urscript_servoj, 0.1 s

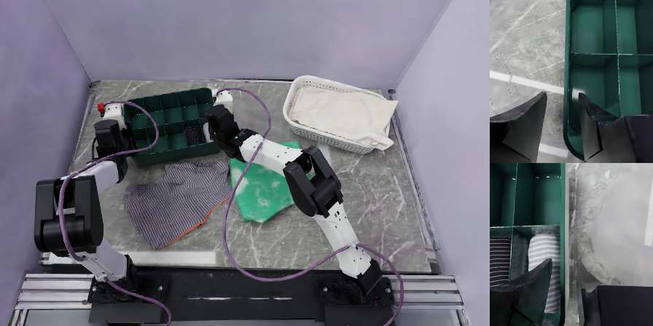R joints 44 139 107 -1 26 18, 508 84 74, 85 20 -49, 21 -98 -4, 28. L joints 7 93 44 18 -6 -4, 426 376 90, 83 20 -52, 24 -97 0, 36. Camera -147 22 964, 50 -2 -87, 0 -100 3
servoj([0.7597, 2.4229, 1.8670, -0.0146, 0.4551, 0.3127]) # right
rq_move(173) # right
servoj([0.1254, 1.6279, 0.7712, 0.3069, -0.0994, -0.0649]) # left
rq_move(148) # left

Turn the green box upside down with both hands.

servoj([0.7619, 2.4466, 1.8967, -0.0391, 0.4513, 0.2844]) # right
servoj([0.1332, 1.7061, 0.8002, 0.4086, -0.0882, -0.0461]) # left
rq_move(147) # left
